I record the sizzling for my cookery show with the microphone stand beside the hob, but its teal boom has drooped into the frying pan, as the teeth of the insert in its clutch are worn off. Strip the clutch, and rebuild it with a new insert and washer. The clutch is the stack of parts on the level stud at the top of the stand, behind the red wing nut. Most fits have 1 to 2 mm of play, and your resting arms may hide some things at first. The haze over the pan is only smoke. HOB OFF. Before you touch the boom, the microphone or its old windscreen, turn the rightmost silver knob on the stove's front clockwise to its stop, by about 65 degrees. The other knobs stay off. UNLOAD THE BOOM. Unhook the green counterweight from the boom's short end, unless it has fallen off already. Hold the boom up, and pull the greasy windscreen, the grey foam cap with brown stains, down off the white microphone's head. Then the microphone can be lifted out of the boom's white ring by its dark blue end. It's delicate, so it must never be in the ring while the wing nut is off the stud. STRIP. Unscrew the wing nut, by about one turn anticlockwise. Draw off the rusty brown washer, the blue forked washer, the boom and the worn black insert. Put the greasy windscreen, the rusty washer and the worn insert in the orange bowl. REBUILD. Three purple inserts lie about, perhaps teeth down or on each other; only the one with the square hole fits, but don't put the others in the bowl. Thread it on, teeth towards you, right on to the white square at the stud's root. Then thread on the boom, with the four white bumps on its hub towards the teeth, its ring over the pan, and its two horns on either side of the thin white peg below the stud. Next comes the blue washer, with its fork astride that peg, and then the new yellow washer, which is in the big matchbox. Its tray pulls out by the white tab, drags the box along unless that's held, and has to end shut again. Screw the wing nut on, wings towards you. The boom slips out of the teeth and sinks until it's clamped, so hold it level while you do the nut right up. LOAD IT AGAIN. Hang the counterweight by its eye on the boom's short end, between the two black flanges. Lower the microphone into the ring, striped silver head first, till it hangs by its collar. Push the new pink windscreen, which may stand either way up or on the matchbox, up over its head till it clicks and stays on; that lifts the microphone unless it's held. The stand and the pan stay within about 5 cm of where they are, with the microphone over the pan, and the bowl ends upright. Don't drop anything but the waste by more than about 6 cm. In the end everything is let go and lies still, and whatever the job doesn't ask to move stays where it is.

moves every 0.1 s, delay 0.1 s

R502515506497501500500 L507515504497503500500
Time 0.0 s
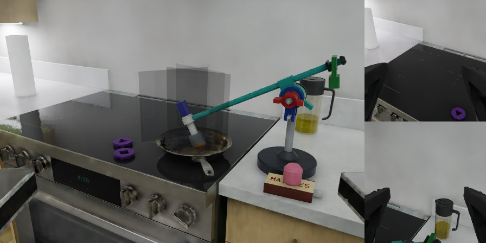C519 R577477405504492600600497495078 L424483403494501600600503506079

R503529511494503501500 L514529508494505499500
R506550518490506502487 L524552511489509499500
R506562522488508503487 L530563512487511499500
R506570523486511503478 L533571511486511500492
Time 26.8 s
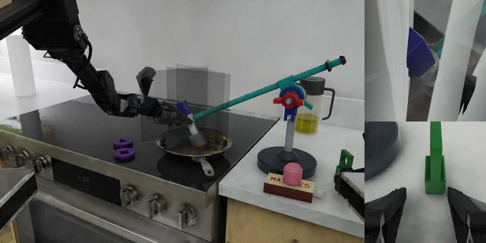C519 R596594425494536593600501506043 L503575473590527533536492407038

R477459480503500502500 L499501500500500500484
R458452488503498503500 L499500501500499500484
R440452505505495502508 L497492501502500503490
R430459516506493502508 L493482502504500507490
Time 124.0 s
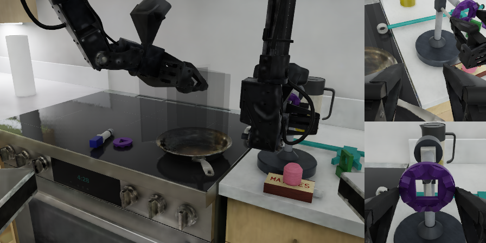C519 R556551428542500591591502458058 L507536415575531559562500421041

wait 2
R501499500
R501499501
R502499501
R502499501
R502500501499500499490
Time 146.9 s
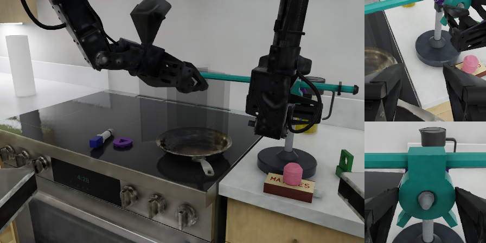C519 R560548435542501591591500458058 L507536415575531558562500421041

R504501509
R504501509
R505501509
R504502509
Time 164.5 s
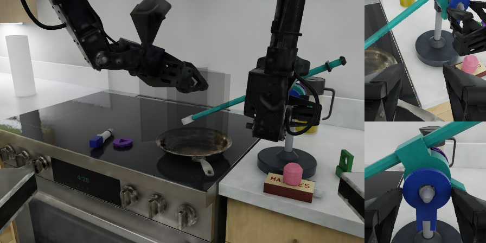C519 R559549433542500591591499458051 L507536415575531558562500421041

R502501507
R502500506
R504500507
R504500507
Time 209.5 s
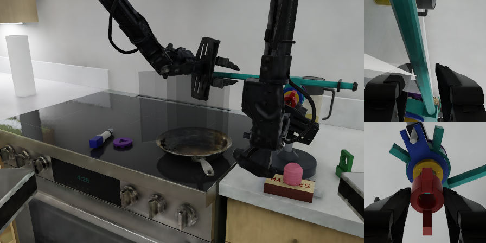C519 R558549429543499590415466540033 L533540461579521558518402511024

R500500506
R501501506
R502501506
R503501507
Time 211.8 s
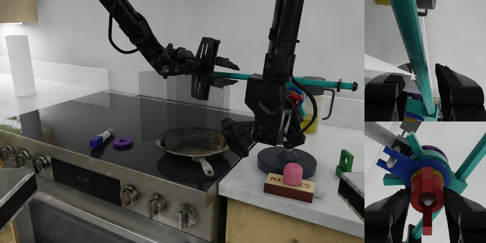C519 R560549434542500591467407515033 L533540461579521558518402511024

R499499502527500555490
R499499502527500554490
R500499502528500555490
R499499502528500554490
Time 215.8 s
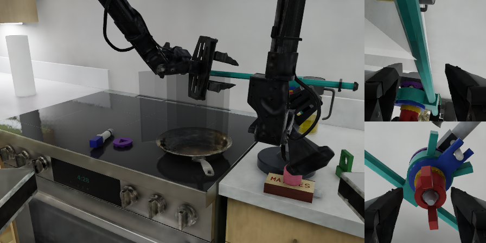C519 R558549429541501591436571528050 L528538456579521557518402512045

R525525464474485452500 L445508494481481495500
R539530475471484446500 L434522505467468491500
R550535489472484443496 L427534513461461489500
R551540497473482443500 L423540517461459489500
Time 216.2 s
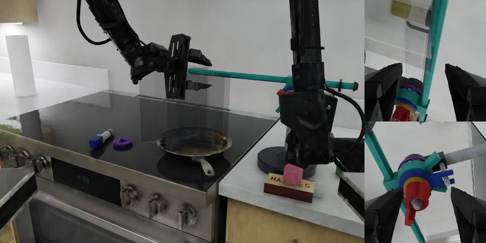C519 R569557422526508596494600494049 L509542457562534571500410543045

R544545498475480444495 L422542519463459490500
R537547497477478446500 L423543518464460490500
R531548495480475447500 L424544517465460490495
R531550493482474448500 L425543518466460490495
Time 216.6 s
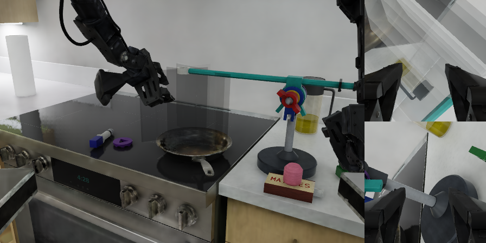C519 R585572423512520597567571477045 L483554463532559574461437567044

R530549492485475451500 L425548515466460489500
R527546492487475454500 L425549513466460489500
R518538493489478464500 L426549511467461488500
R514530494492483473500 L428548510468462488500
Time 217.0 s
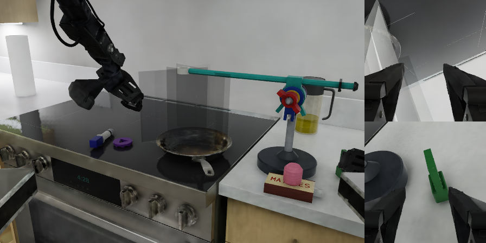C519 R597586422500530595599514495045 L458566470511582556424470558041

R505519495495490486500 L435545507471465489500
R497512496497495496500 L442540504475469490500
R493508496498498502500 L455533500480476491500
R494506496498499502500 L465527498484481492500
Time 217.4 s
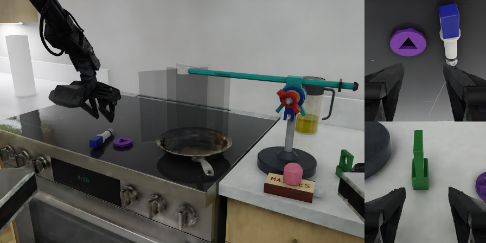C519 R600589422497533594600500503045 L438577473505594534405494530041

R494505496 L479519497490488496500
R494505496 L489514496494493498500
R496504497 L497511496496497499500
R496503498 L499510496497498499500
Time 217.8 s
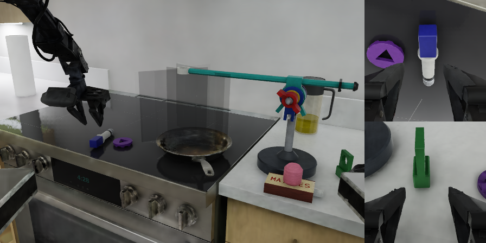C519 R600590421497534594600501503045 L432579473506596528402499522041

R497501499 L499511495497498499500
R498500500 L499511496497498500500
R498500500 L500507498
L500505498
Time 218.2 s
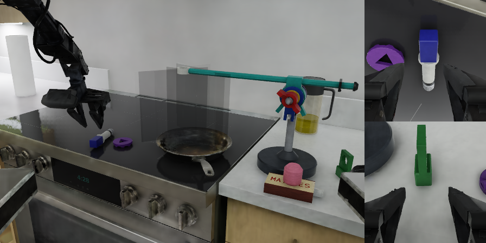C519 R599591421496534594600501503045 L432582473506596526402500520041

L501502499
hold
hold
hold
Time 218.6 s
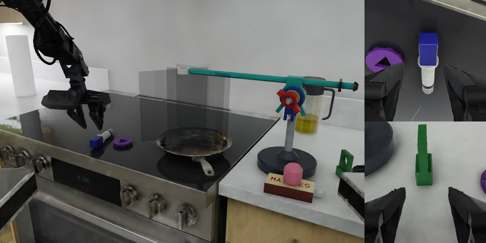C519 R599591421496534594600502504045 L432582472506597525402500520041

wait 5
R499506510 L500511507499500501500
R497513519 L499522514497499503500
R497514524501499499500 L500527514497500503500
R498512524 L502525511498501502500
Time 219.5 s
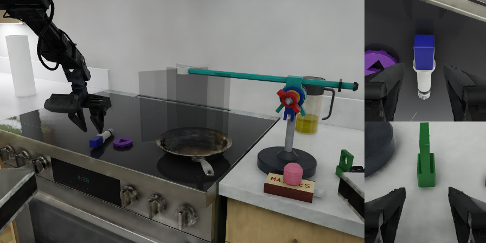C519 R597594425495535594600502505045 L432588476503597523402499519041

R502509522 L502523507
R503508521 L501520505
R503505513 L500511504
R503502507 L501505502
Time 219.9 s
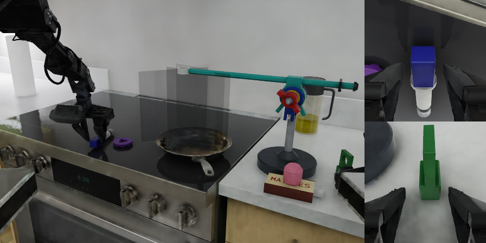C519 R596597431494535594600502505045 L432595478503598522402498520041

R504500504
R504500503
R504500503
R503501502
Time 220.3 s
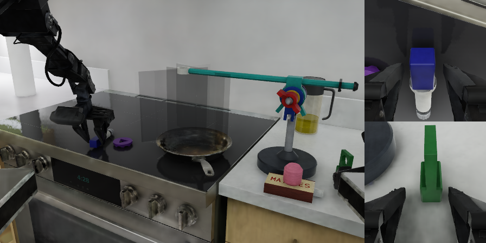C519 R597597431495535594600502505045 L432596478503598522402498520041

R503500502501500500465 L502500500500500500470
R501500501500500500465 L500500500500500500470
R503500501500501500479 L500500500500500500482
R501500501500500500488 L500500500500500500488
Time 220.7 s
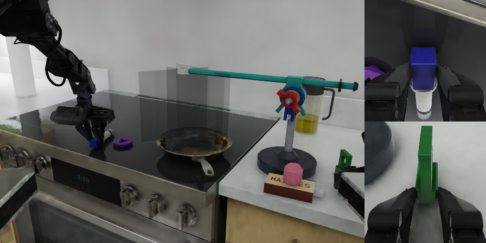C519 R597597432495534594600502505022 L432595478503598522402498520024

R502500500500500500488 L500501499500500500488
R501499500500501500488 L499499500500500500488
hold
hold
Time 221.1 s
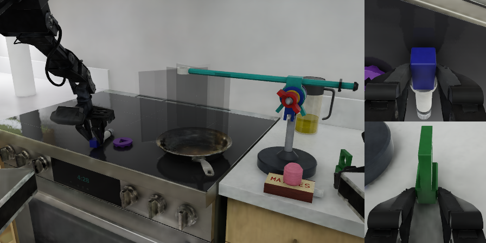C519 R597597432495534594600502505022 L432595478503598522402498520024

hold
hold
R501488500 L500487500
R500478500 L500475500
R502460498500504500490 L506455501505515507490
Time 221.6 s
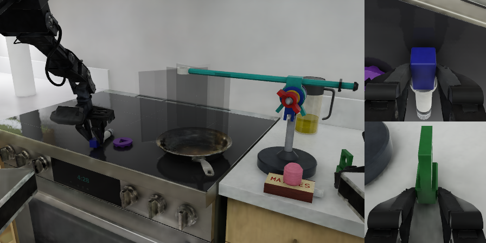C519 R597595431495535594600502504022 L432595477503598520402499520024

R503450495500509500490 L512437504510529513490
R503438488500516500490 L521424505516544519490
R502431483500520500490 L529421503518552523490
R503433480501521499490 L532420501520555525490
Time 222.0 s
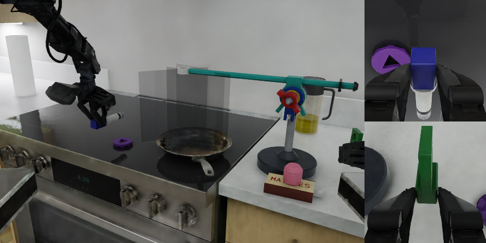C519 R600575428512536593599503486022 L438574477496594534425475561024

R504438479502521499490 L534421499521556526490
R503450481501520500490 L536421498523556527490
R502457485501518500490 L537421497524555528490
R495474495501511501490 L539423494524553529490
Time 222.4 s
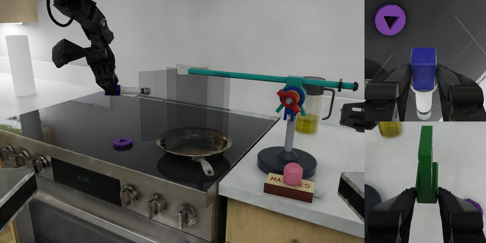C519 R601556422535535587593502462022 L451549477500581559493441581024

R490486504501506501490 L541425492525552530490
R489494508 L545427493527549531490
R489494511 L549429495528546531490
R491492513 L556434498530543532490
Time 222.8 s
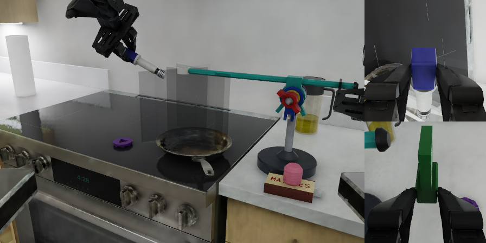C519 R598554422539536585590504457022 L466525475515563576562434542024

R492492513 L560438499532541531490
R494493510 L560449500533537532490
R496495507 L558454502534533531490
R497495506 L550461503534526530490
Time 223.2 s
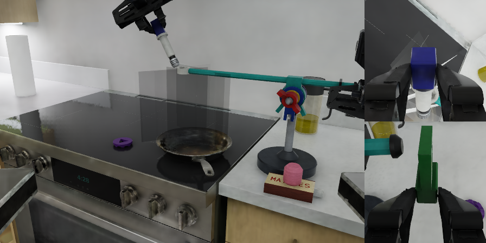C519 R597553424539536585590504456022 L487509474533544584591463484024

R498496505 L544468505533522530490
R497496506 L527487505523513520490
R497496505 L515501505513504509490
R497497504 L505511505505500501490
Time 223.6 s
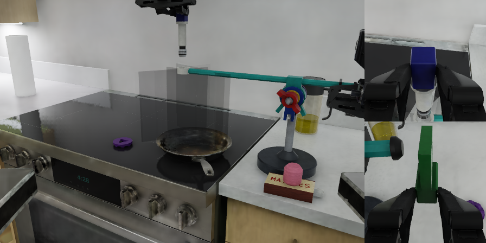C519 R597552424539535585590504457022 L499503475541529586590500457024

R499497503 L501515503
R500498502 L499513502
L499508501
L499504501
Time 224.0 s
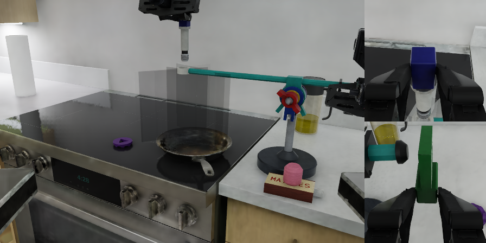C519 R596552425539534585590504457022 L499506476541528587591499457024

L499504501
L499503501
L499503501
L499503501
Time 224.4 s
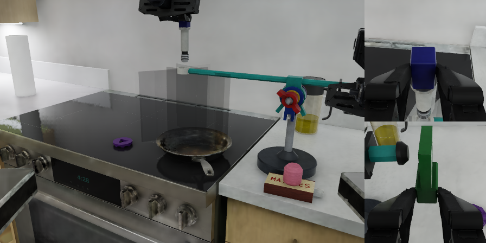C519 R596552425539534585590504457022 L499507476541528587591499458024

L499502501
hold
hold
hold
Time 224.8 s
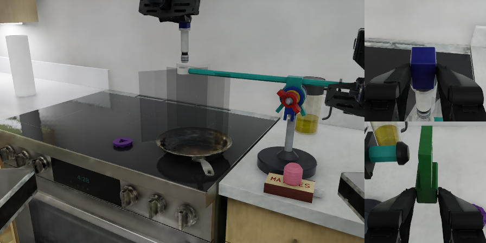C519 R596552425539534586590504457022 L499507476541527587591500458024

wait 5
R500499500499499499490 L499500499
R499498500 L499502499
R498497501500498499490 L498502499
R497495501 L498502499
R497495501500498500490 L498502499
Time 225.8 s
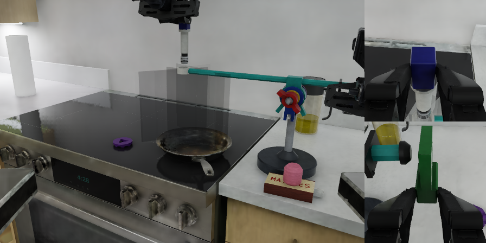C519 R596551425538534586591502459022 L499508475541528587590500457024

R498495500500498500490 L498503499
R497497500 L497501500
R497497500 L497500500
R497499499 L497499501
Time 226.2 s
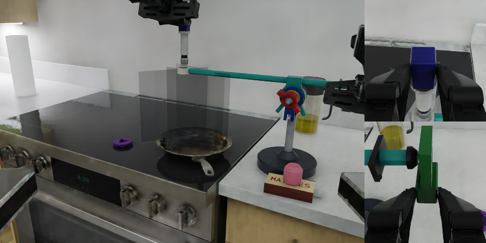C519 R595550426536534587592502461022 L499509475541528587590500457024

R495499500 L497499501
R496499500 L498497501
R495499502 L497498501
R495498502 L497499501
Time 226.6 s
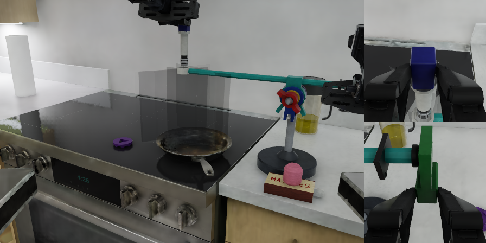C519 R593550426536535587592502461022 L499509475541528587590500457024

R495498503 L498499501
R494498504
R492498505
R492498504
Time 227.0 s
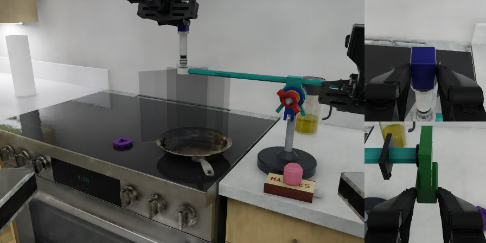C519 R592550427537534586592502460022 L498509475541528587591500458024

R492499504
R493498505
R493499504
R493500503
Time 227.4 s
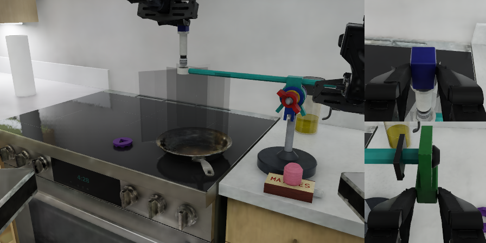C519 R589550428536534587592501461022 L498509475541528587591500458024

R495501503
R496503503
R497505502
R499506500
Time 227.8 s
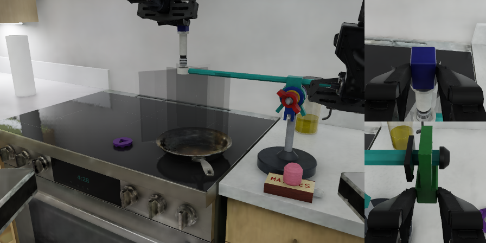C519 R588550429536534587592502461022 L498509475541528587591500458024

R499505501
R499504501 L501498500
R499503501 L500499500
R500502500 L500498500
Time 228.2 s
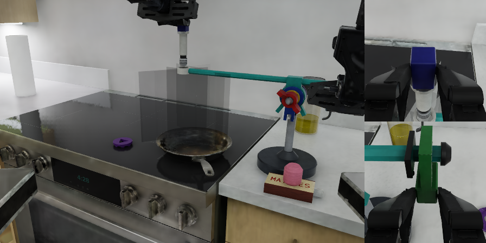C519 R588551429536534587592501461022 L498509475541528587591500458024

R500502499 L501499500
R499502500500499500515 L500499500
R500502500500500500515
R500502499499500500511
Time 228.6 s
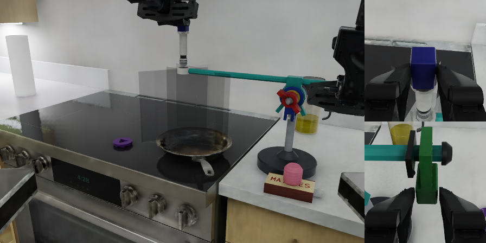C519 R588551429536534587592501461035 L498509475541528587591499458024

hold
hold
hold
hold
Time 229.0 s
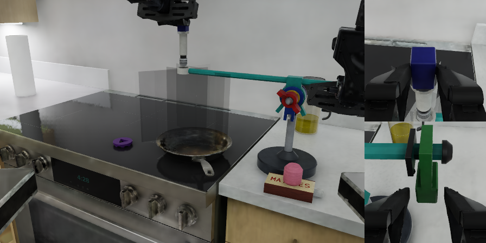C519 R588552429536535587592501461036 L498509475541528587591500458024

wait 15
R499499497
R498497496 L500499499
R497496493
R496496491
R495496491 L499502499
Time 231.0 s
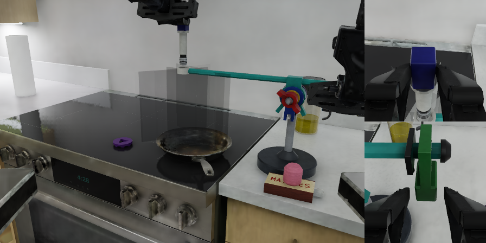C519 R587551427536535587592501461036 L498508475541527587591500458024

R495496491
R496496491 L500503498
R495496491
R496497492
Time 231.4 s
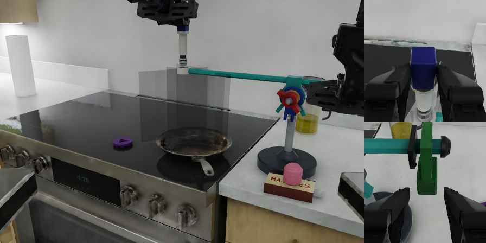C519 R586550425536534587592501461036 L498509475541528587591500458024

R497497492
R497497491 L500501499
R496496491 L500500500
R495497490 L501501499
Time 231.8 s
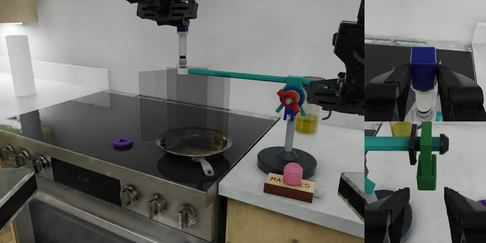C519 R585549423536534587592501461036 L498509475541528587591500458024

R496498490 L500500500
R496497491 L500501500
R497497490 L500503500
R495497490 L500503500
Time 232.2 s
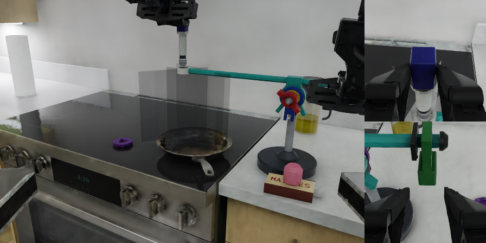C519 R584548420536534587592501461036 L498509475541527587591500458024

R496497492 L500503500
R498500494 L500506500
R500500497 L501507500
R499500498 L501509500
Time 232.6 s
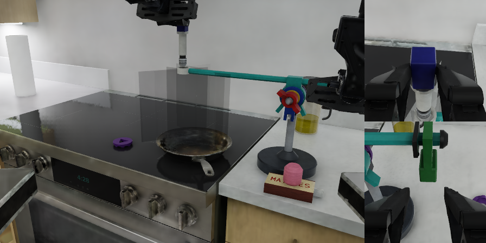C519 R583547419536534587592501461036 L498509475541527587591500458024

R499501498 L500511500
R500501497 L501514500
R500501498 L501516500
L501516500
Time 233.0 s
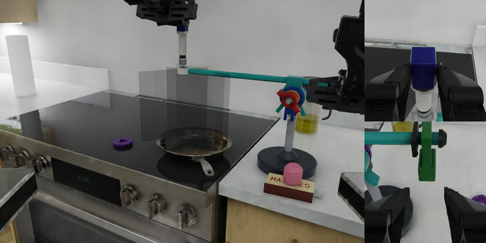C519 R583547418536534587592501461036 L498509475541525588591500458024

L502519500
L501522500
L501522500
L501522500
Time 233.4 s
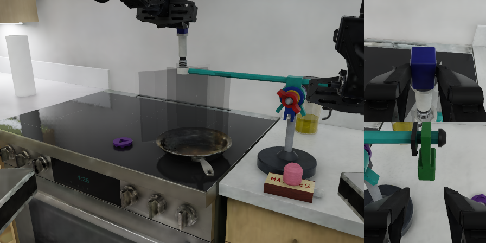C519 R583547418536534587592501461036 L498511475541525588591500458024

L501522500
L501523500
L500523501
L499523501
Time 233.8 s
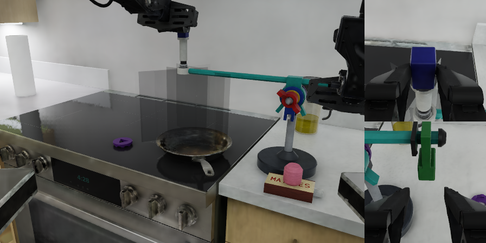C519 R583547418536534587592501461036 L498513475541525588591500458024

L500522501
L500522501
L499521501
L499522500
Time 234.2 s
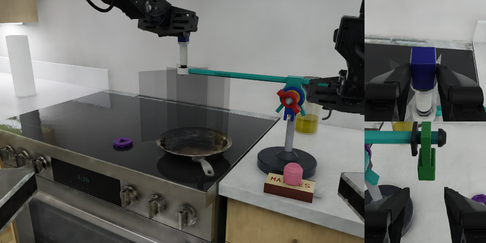C519 R583547418536534587592501461036 L498516475541525588591500458024

L498522501
L499524500
L499521501
L499521500
